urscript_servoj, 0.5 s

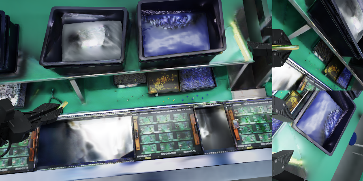R joints 1 -113 -31 -99 -96 60 24, 522 -368 525, 62 30 -72, 54 -83 12, 68. L joints 22 69 51 -133 50 65 -51, 405 311 352, 49 -52 -70, -77 -64 -6, 11. Camera 217 40 997, 34 -3 -94, -10 -100 0
servoj([0.0257, -1.9801, -0.5324, -1.7361, -1.6727, 1.0474, 0.4196]) # right
rq_move(95) # right
servoj([0.3760, 1.2046, 0.8842, -2.3182, 0.8688, 1.1311, -0.8916]) # left
rq_move(230) # left

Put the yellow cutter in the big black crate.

rq_move(94) # right
servoj([0.0679, 1.7489, 0.6797, -2.2439, 1.7782, 1.0292, -0.2621]) # left
rq_move(255) # left
